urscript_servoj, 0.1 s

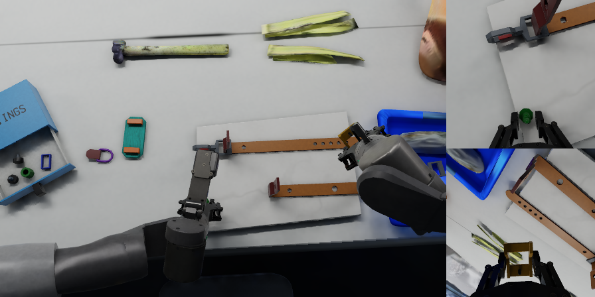R joints 123 48 -126 -110 -49 -57 46, 463 -251 202, 40 -18 -90, -50 78 -38, 37. L joints -79 31 105 -109 -134 11 65, 400 37 37, 41 -11 -91, -24 -97 1, 25. Camera 279 3 850, 28 -2 -96, -6 -100 0
servoj([2.1465, 0.8363, -2.1967, -1.9113, -0.8479, -0.9881, 0.8023]) # right
rq_move(126) # right
servoj([-1.3849, 0.5383, 1.8290, -1.9095, -2.3393, 0.1952, 1.1427]) # left
rq_move(167) # left

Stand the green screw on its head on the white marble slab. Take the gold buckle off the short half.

servoj([2.0967, 0.7732, -2.1602, -1.8226, -0.9829, -1.1471, 0.6446]) # right
rq_move(168) # right
rq_move(162) # left
